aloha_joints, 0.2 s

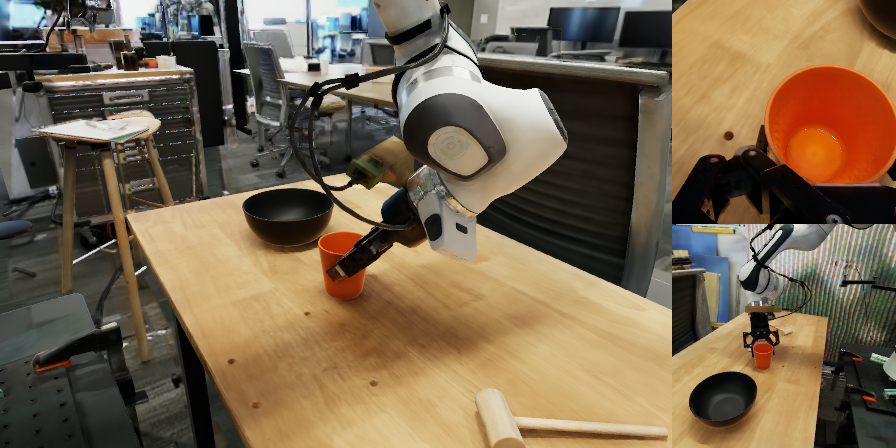R joints -13 41 9 -104 33 111 33, 527 90 47, -37 62 -69, 86 50 -1, 72. Camera 184 -417 380, 50 77 -40, 84 -54 0
[-0.235, 0.709, 0.157, -1.813, 0.574, 1.942, 0.580, 0.87]

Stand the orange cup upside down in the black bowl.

[-0.235, 0.700, 0.156, -1.820, 0.573, 1.942, 0.583, 0.39]
